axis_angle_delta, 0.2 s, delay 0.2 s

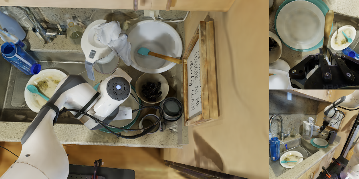R 497 -149 351, 17 25 -95, -20 95 22, 17. Camera 269 -287 1276, 27 1 -96, 6 -100 1

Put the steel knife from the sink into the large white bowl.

position: 4.3 -6.5 2.1; rotation: -0.53 -0.23 -0.82 6.9; gripper: 0.0
